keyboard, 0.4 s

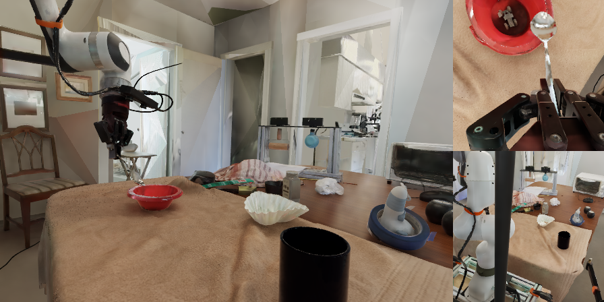R -315 87 676, 11 96 -27, -29 -23 -93, 13. Camera 239, 0 9 100, 100 -4 0

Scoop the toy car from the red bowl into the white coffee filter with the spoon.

> a3 q1 j1 x13
